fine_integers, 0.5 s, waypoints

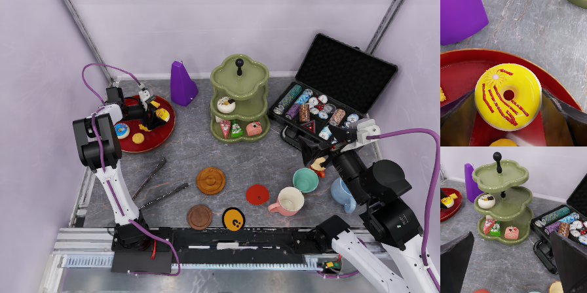R 200 -214 378, 93 37 4, 37 -93 -4, 87. L 490 294 57, 44 -79 -42, -86 -50 4, 65. Camera -163 5 954, 49 4 -87, 2 -100 -3
19960,-21371,37805,-19564,-3365,-20275,8700,49034,29423,5700,19721,-11010,12241,6524

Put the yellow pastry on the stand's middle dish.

19957,-21368,37827,-19552,-3358,-20279,8700,48967,30009,8778,19553,-11270,12606,5344
